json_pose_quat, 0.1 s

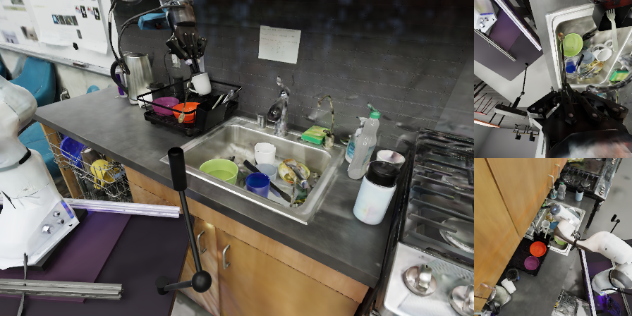R 422 245 456, 27 -34 -90, 63 77 -10, 7. Camera 594 -501 644, -5 84 -54, 100 7 1
{"arm": {"position": [0.422, 0.245, 0.456], "rotation": [0.185, 0.319, 0.922, -0.119], "gripper": 0.007}}

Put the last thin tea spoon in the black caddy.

{"arm": {"position": [0.435, 0.321, 0.474], "rotation": [0.245, 0.207, 0.947, -0.039], "gripper": 0.000}}
